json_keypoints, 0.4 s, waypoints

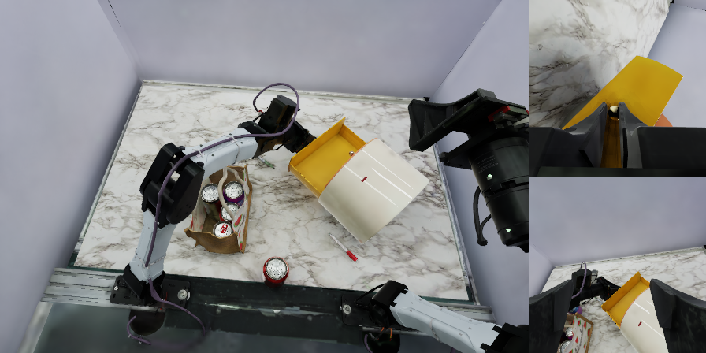R 218 -235 542, 99 10 2, 10 -96 -28, 90. L 451 -107 138, 55 -59 -59, 40 -43 81, 14. Camera -83 5 855, 48 2 -88, 8 -100 2
{"right": {"points": [98.7, -247.6, 539.8, 212.3, -182.5, 557.5, 223.8, -288.0, 526.9]}, "left": {"points": [384.8, -36.4, 208.6, 457.8, -114.6, 151.5, 443.9, -99.7, 123.7]}}

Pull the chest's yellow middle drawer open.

{"right": {"points": [98.6, -247.6, 539.8, 212.2, -182.6, 557.6, 223.7, -288.0, 527.0]}, "left": {"points": [384.6, -32.9, 211.3, 451.3, -110.5, 147.8, 443.4, -101.6, 131.7]}}
